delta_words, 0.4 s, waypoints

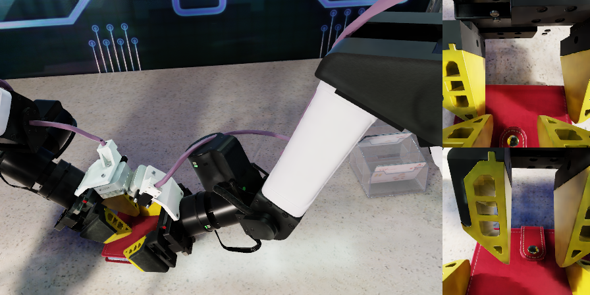R -145 466 341, -90 43 5, 6 0 100, 76. L -161 455 355, 73 68 -9, -11 -1 -99, 37. Camera 495, -2 66 75, 100 4 0

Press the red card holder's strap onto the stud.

R right 5 down 14 near 1 tipnear 1 cw 1 tipright 3 L left 16 up 3 away 2 tipright 4 open 1
